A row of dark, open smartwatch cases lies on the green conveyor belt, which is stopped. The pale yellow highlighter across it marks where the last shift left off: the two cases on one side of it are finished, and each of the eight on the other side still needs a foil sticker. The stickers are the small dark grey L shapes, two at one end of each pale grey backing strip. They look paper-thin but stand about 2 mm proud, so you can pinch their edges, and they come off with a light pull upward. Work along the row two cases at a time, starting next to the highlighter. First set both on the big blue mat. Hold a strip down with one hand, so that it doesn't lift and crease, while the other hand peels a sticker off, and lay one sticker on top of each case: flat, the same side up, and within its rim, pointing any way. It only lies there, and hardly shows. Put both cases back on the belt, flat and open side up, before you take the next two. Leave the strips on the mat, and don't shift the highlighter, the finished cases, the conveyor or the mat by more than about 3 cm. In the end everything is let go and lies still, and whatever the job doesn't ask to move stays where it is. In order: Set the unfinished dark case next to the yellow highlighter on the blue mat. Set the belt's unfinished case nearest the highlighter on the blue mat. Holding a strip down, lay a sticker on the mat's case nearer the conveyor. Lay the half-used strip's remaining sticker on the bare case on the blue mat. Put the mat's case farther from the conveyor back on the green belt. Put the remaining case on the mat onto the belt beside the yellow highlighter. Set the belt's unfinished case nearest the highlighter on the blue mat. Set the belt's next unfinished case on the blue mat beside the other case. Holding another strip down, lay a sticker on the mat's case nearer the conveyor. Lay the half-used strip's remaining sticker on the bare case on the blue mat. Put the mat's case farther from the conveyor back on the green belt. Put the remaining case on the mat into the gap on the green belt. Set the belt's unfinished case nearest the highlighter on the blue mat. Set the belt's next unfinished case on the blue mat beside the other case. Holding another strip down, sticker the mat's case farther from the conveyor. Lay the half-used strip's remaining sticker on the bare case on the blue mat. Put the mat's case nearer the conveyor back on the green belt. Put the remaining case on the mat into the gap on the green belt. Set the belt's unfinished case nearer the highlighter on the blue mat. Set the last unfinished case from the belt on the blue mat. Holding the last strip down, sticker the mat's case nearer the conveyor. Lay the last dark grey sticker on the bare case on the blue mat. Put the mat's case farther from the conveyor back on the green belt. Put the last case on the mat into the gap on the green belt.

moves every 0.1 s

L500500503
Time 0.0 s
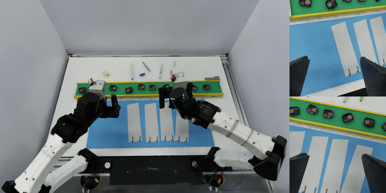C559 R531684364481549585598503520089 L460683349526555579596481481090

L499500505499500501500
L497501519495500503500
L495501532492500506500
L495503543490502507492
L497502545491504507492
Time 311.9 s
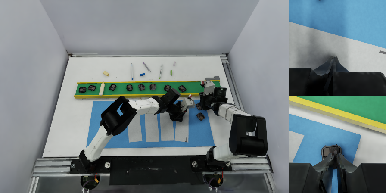C559 R584737382480572566596501527003 L554741355576564490510474404000

R499510499 L497506496
R498509497 L497506496
R498509496 L497506496
R498509496 L497506496
R498509496 L497506496
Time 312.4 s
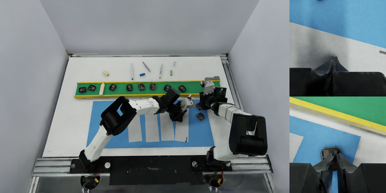C559 R584738383480572567596501527003 L554741355576564490510474404000

R499509496 L497506496
R499508496 L497506496
R500504498 L497506496
R501502499 L497506496
R501502498 L497506496
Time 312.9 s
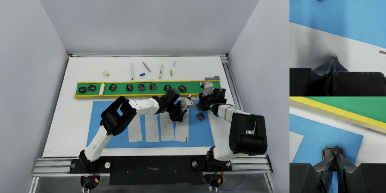C559 R583739382480572567596501528003 L554741355576564490510474404000

R501502498 L497506496
R501502498 L497506496
R501502498 L497506496
R501502498 L497506496
R501502498 L497506496
R500502498 L497506496
R500502498 L497506496
R500502498 L497506496
R500502498499500500514 L497506496
R500502498499500500514 L497506496
R500502498500500500512 L497506496
R499502498 L497506496
R499502498 L497506496
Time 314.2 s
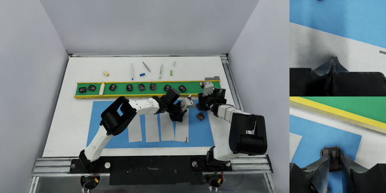C559 R584739383481572567596500527016 L554741355576564490510474404000

R499502498 L497506496
R498502498 L497506496
R499497498 L497506496
R499493498 L497506496
R499480498 L497506496
R498467498 L497506496
R500462495 L497506496
R502458498502501500500 L497506496
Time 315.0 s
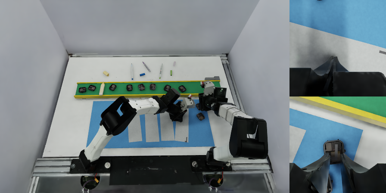C559 R584737380481574564596501527016 L554741355576564490510474404000

R506465490503503500500 L497506496
R510474481503506500500 L497506496
R513481471503509500500 L497506496
R514489462502511500500 L497506496
R510496458501512501500 L497506496
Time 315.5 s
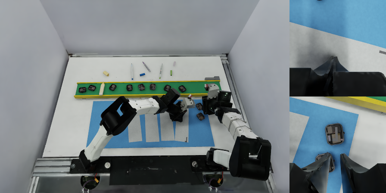C559 R586730372485573567598500522016 L554741355576564490509474404000

R505497458501513501500 L497506496
R496498459501513501500 L497506496
R490499459501513501500 L497506496
R491498472500510501500 L497506496
R486499473500510501500 L497506496
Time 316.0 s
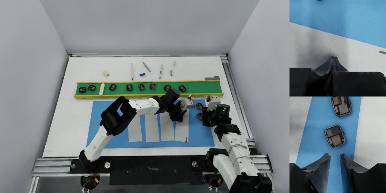C559 R583730355494571570600500509016 L554741355576564490509474404000

R484499473499512500500 L497506496
R482500472499511500500 L497506496
R480497471500512501500 L497506496
R483496473500516500500 L497506496
R482499471499517500500 L497506496
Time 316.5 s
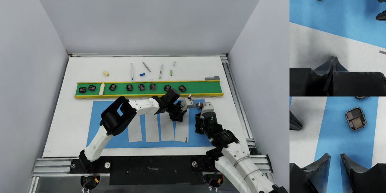C559 R571731344495572569600500507016 L554741355576564490509474404000

R479498471500518500500 L497506496
R483494476502521500500 L497506496
R484490482504522500500 L497506496
R490485493507521502500 L497506496
R493488498508520504500 L497506496
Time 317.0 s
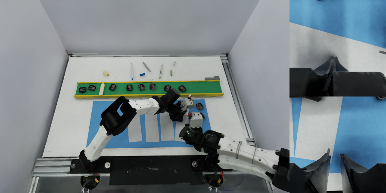C559 R561735332504576565600495500016 L554741355576564490509474404000

R494491501508517505500 L497506496
R491493501508513504500 L497506496
R490492502507509503500 L497506496
R493493505507508503500 L497506496
R496493507506507504500 L497506496
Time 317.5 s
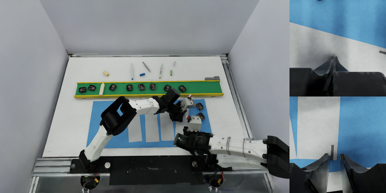C559 R559738329511575566599496489016 L554741355576564490509474404000

R496494508506505504500 L497506496
R497496508506503503500 L497506496
R498499507505502501500 L497506496
R500500506505502500500 L497506496
R500499506505502500500 L497506496
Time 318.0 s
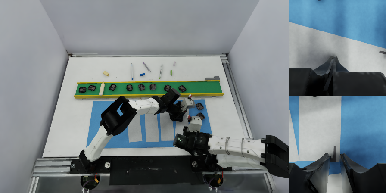C559 R558739330510574566599499486016 L554741355576564490509474404000

R500497506505501500500 L497506496
R500495507505501500500 L497506496
R500493507505501500500 L497506496
R501493506505501500500 L497506496
R502493506504501500500 L497506496
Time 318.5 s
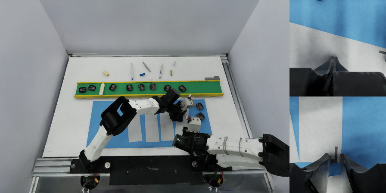C559 R558740330510574567599499486016 L554741355576564490509474404000

R502493506504501500500 L497506496
R502493505504501500500 L497506496
R501495504 L497506496
R501496502 L497506496
R501498501 L497506496
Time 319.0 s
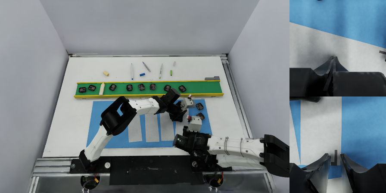C559 R558739331510571570599500486016 L554741355576564490509474404000

L497506496
L497506496
L497506496
L497506496
L497506496
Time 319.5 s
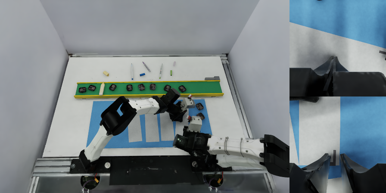C559 R559739331511571570599499485016 L554741355576564490509474404000

R498499500 L497506496
R498499500 L497506496
R498501500 L497506496
R498502500 L497506496
R498505500 L497506496
R498508500 L497506496
R498510500 L497506496
R499511499 L497506496
R501511499 L497506496
R502510498 L497506496
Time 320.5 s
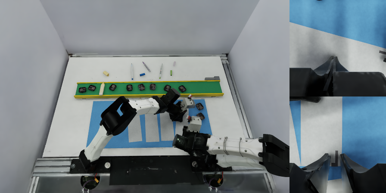C559 R558739332510571570599500485016 L554741355576564490509474404000

R502508498 L497506496
R502508498 L497506496
R503507498 L497506496
R503507498 L497506496
R502506498 L497506496
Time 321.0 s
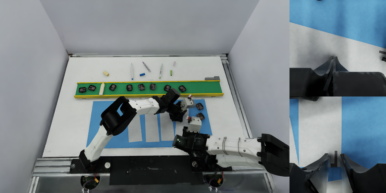C559 R558740331511571570599500485016 L554741355576564490509474404000

R501504499 L497506496
R500502500 L497506496
L497506496
L497506496
L497506496
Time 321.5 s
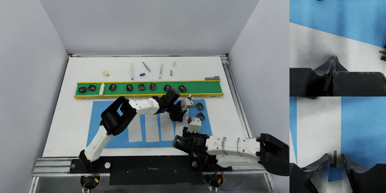C559 R558741331511571570599499485016 L554741355576564490509474404000

L497506496
L497506496
R501504500 L497506496
R500507499 L497506496
R500507499 L497506496
R500506499 L497506496
R500505500500500500484 L497506496
R500505500500500500484 L497506496
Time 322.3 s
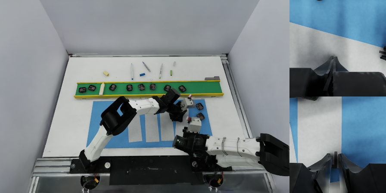C559 R558742332510570570599500485006 L554741355576564490509474404000

R500505499499500500491 L497506496
R501505498 L497506496
R501505498 L497506496
R501505498 L497506496
R501503498 L497506496
R501501498 L497506496
R501498498 L497506496
R501494498 L497506496
R501490498 L497506496
R501486498 L497506496
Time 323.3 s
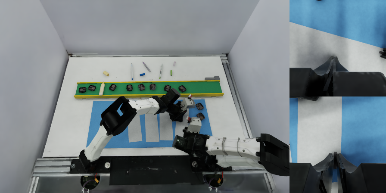C559 R558741332510570570599500485003 L555741355576564490509474404000

R501473499 L497506496
R501461500 L497506496
R511460507498496500498 L497506496
R524466512498491499498 L497506496
R537480518497487496498 L497506496
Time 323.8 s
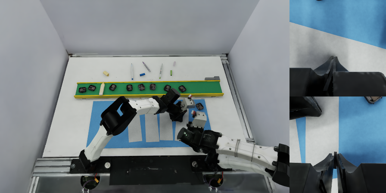C559 R562729336508569572598506484003 L555741355576564490509474404000

R538490519496481494498 L497506496
R534501520495475491498 L497506496
R515503514495474493498 L497506496
R503499522498469497498 L497506496
R497496531501466500498 L497506496
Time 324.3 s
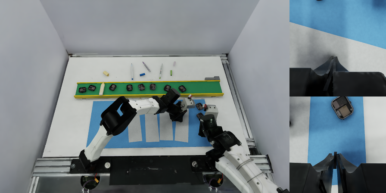C559 R578730342506573568600499493003 L555741355576564490509474404000

R505496541503469502498 L497506496
R504495548504469502498 L497506496
R495492552506466503498 L497506496
R489485554510467503498 L497506496
R490475552514474503498 L497506496
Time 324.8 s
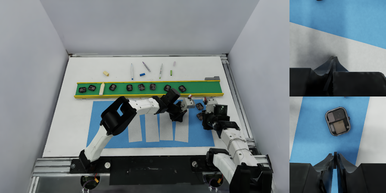C559 R583737351490581557599501516003 L555741355576564490509474404000

R493473550517479503498 L497506496
R494475545516483503498 L497506496
R495481539513486503498 L497506496
R495482533511488502498 L497506496
R494482529511491502498 L497506496
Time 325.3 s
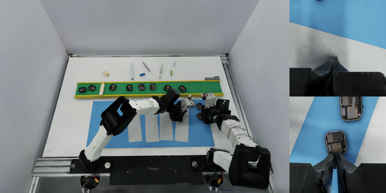C559 R583737360481579559596502529003 L555741355576564490509474404000

R495483525511493502498 L497506496
R495486522510494503498 L497506496
R495489520510495503498 L497506496
R495490517509495503498 L497506496
R495491514508495503498 L497506496
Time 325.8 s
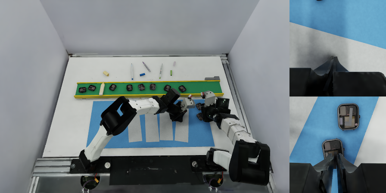C559 R583737363480576562595500531003 L555741355576564490509474404000

R495494511506495503498 L497506496
R494494509505496503498 L497506496
R494494509505496503498 L497506496
R494492508505496503498 L497506496
R494492508505496503498 L497506496
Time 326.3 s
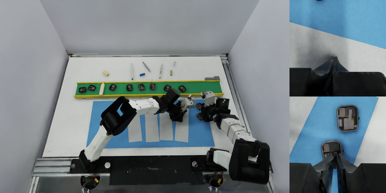C559 R583737364480576562595499531003 L555741355576564490509474404000

R494492508505496503498 L497506496
R494492508505496503498 L497506496
R495493507504496503498 L497506496
R496494505503497502498 L497506496
R498496504502498501498 L497506496
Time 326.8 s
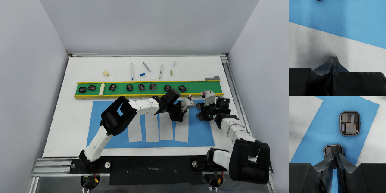C559 R582736365476573564594501534003 L555741355576564490509474404000

R499497503 L497506496
R500497502 L497506496
R501498502 L497506496
R501498502 L497506496
R501498502 L497506496
R501498501 L497506496
R501498502 L497506497
R501498502 L497506496
R501498501 L497506496
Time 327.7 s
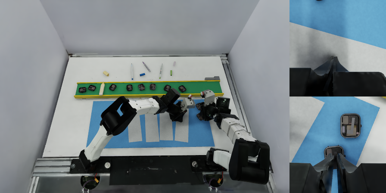C559 R581736366475572564594501535003 L555741355576564490509474404000

L497506496
L497506496
L497506496
R501503499 L497506496
R502505498 L497506496
R502508498 L497506496
R502511498 L497506497
R501512497500501500498 L497506496
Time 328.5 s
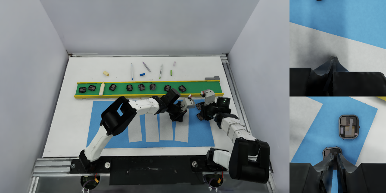C559 R582736367475572565594500535003 L555741355576564490509474404000

R500514496 L497506496
R500515495 L497506496
R500514494 L497506496
R500512494 L497506496
R500510494 L497506496
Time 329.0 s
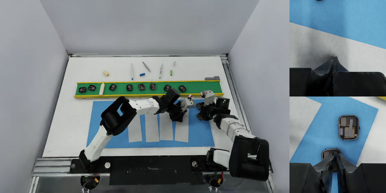C559 R582737367476571566594500535003 L555741355576564490509474404000

R500510494 L497506496
R500510493 L497506496
R500510492 L497506497
R500509493 L497506496
R500505496 L497506496
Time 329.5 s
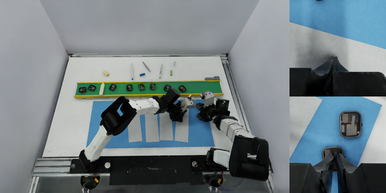C559 R582739366475572565594500535003 L555741355576564490509474404000

R500502499 L497506496
R500502498 L497506496
R500502498 L497506496
R500502498 L497506497
R501502498 L497506496
R500502498 L497506496
R500502498 L497506496
R501502498 L497506497
R501502499 L497506497
R500502499 L497506496
R500502498499500500514 L497506496
R500502499499500500514 L497506496
R500502499499500500511 L497506497
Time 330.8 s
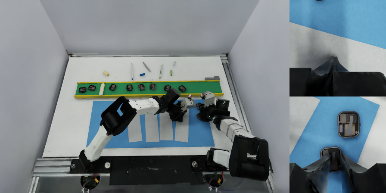C559 R582739366476571566594499534015 L555741355576564490509474404000

R498502497 L497506496
R498502497 L497506496
R498501497 L497506496
R498502497 L497506497
R498498498 L499502498
R498495498 L501498500
R498490498 L501483500
R498485498 L501468500
R498484498 L500465500
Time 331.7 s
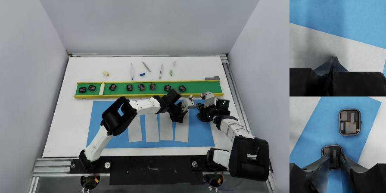C559 R582739365476573564594501534016 L554741352573567486509471405000

R498483501501498501512 L499451505
R498483505503496500512 L499437514503498496500
R499483508504495500509 L500427520505496494500
R500483509505496499530 L504428523508496491500
R500483510506497500529 L506431524509496489500
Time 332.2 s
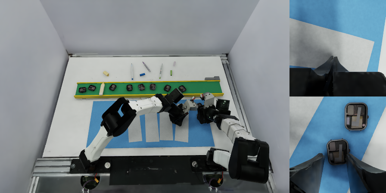C559 R581739362474575560593504536045 L552738348567571480510465407000

R500483510506493499520 L501431524510496488500
R500483510506490499500 L496430524510495488500
R500482511507490499500 L498433524510496488500
R500482512507491499500 L497437524510496488500
R499484512507493500500 L497451525509495489500
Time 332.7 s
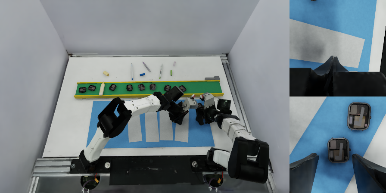C559 R581739361470575559591503542056 L551732347569570481509466407000

R499485512506494500500 L496463525509495490500
R500485513506495500500 L496467525509495491500
R500485513506496500500 L501464528510495489500
R501486512506497500500 L505459531512495487500
R500492507504498500500 L507457531512495486500
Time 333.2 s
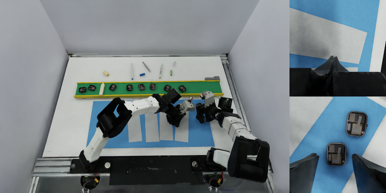C559 R581736364467573560589502546056 L547736345566572479510463407000

R500499503 L507455532512495487500
R500502502 L508452532512495486500
R501503502 L509450533512495486500
R501504502 L509450533512495487500
R501505501 L508450532512495487500
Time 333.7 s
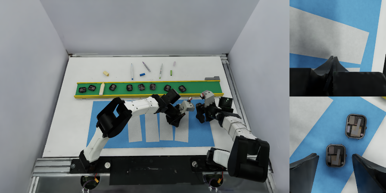C559 R581736365466572560588501548056 L547736347568571480511464407000

R501505500 L508452529511496488500
R500504499 L508459522510497490500
R500504499 L508472512507499493500
R500505499 L506486505504500497500
R500505498 L503498502
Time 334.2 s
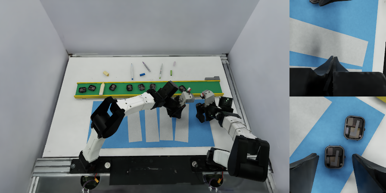C559 R581736365466571561588501548056 L549724353576564489510472405000

R500505497 L501504500
R500505496 L500505498
R500503497 L499505498
R500502499 L498506498
L498507498
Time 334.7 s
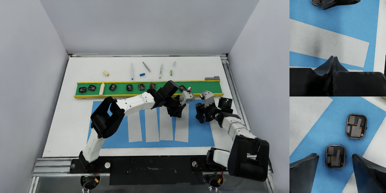C559 R581737365466572561588501548056 L550723354576564490510473404000

L498506498
L498506498
L498506499
L499506498
L500505499
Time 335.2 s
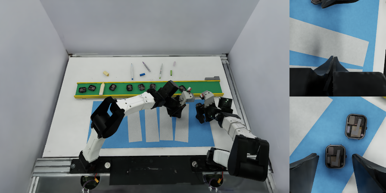C559 R581737365466572561588501548056 L549723354575565489510472404000

L500505499
R501501499 L500504500
R501503499 L500503500
R501506499
R501508500
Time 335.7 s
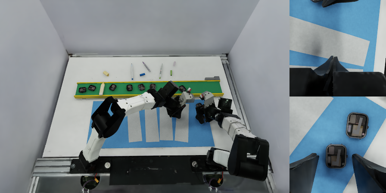C559 R581738364466572560588502548056 L549725354575566489511472405000

R501509501
R502508502
R502507502
R502507503
R502505503
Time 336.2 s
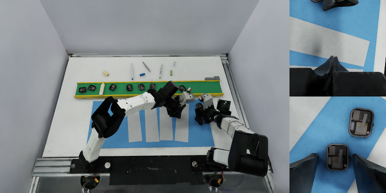C559 R581742364466573560588502548056 L549725354575566489511472405000

R502504503
R502503503
R502503503
R502503503501500499494
R502503503501500499494
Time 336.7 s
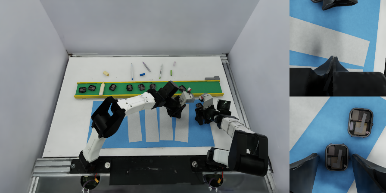C559 R581742364467572560588502547052 L549725354575566489511472405000

R502503502501500499489
R500503501501499499489
R499503501501499500489
R498503499500499500489
R498503499500499500489
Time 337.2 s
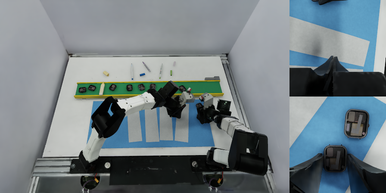C559 R582742365468572562589500546037 L549725354575566489511472405000

R499503498499499500489
R499503498499499500494
R500503498499499500494
R499499498499499500494
R499495498499499500504
R499481499
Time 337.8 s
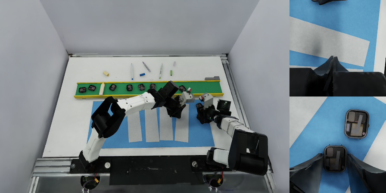C559 R582742365468572562589501546036 L549725354575566489511472405000

R499466500
R503450511
R507439525
R510451534
R510469534
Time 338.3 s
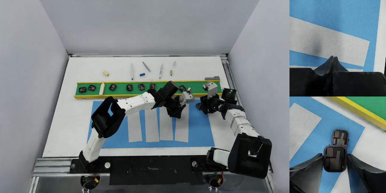C559 R584725374468570564589499546036 L549725354575566489511472405000

R511484533496499501500
R508489521497499501500
R510486528
R511486534
R514488544502497500500
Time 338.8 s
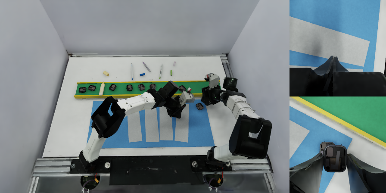C559 R587725385468573560589502545036 L549725354575566489511472405000

R511489533502497500500
R511488533503497499500
R511486535504497499500
R513486545504497500500
R510488534503497500500
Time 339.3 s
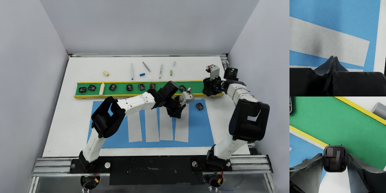C559 R591725398468573560589502545036 L549725354575566489511472405000

R510492532502497500500
R509493531502497500500
R509493532503497500500
R507502524502497500500
R504506514502497500500
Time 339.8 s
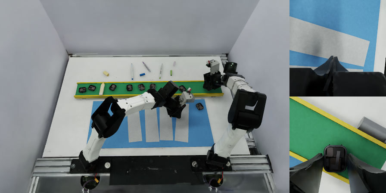C559 R595729409468574559589503545036 L549725354575566489511472405000

R504506512503497500500
R504498512505498500500
R503497511506498500500
R503496509506498500500
R502499507505498500500
